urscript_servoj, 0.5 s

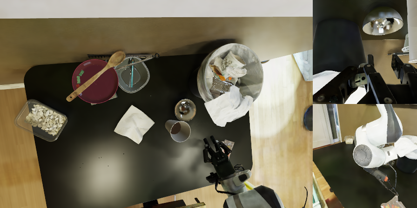R joints -15 21 -24 -134 112 128 -144, 533 -263 180, 83 20 -53, -20 98 7, 34. Camera 760 121 840, -6 -20 -98, -5 -98 21
servoj([-0.2587, 0.3750, -0.4183, -2.3424, 1.9631, 2.2288, -2.5106])
rq_move(156)

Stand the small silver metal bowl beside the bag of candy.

servoj([-0.1607, 0.6335, -0.3579, -2.1942, 2.4719, 2.2711, -2.6800])
